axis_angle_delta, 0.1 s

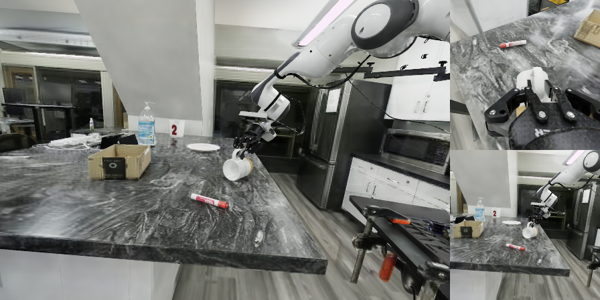R 613 -306 99, 34 69 -64, 90 -43 1, 29. Camera 503 422 273, 22 -95 -21, -97 -24 8

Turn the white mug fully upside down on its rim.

position: -0.3 -0.5 0.0; rotation: -0.62 0.53 0.58 0.2; gripper: 2.9
